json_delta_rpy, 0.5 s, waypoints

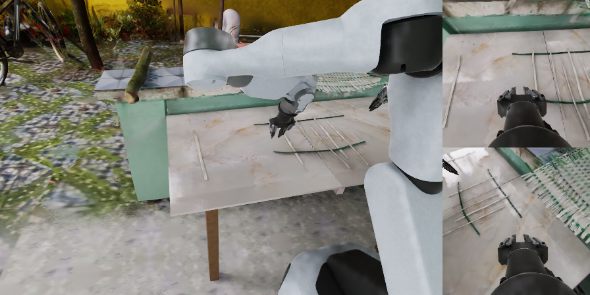R 506 -309 71, 23 36 -91, 83 -55 0, 27. L 410 199 60, 40 -3 -92, -5 -100 1, 27. Camera -363 597 655, 77 -18 -61, -23 -97 0

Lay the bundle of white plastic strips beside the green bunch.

{"right": {"position": {"x": -0.2, "y": 0.0, "z": 0.0}, "rotation": {"roll": 0.0, "pitch": 0.1, "yaw": 0.0}, "grip": 0.31}, "left": {"position": {"x": 21.9, "y": 206.0, "z": 0.6}, "rotation": {"roll": 0.1, "pitch": -1.0, "yaw": 2.6}}}
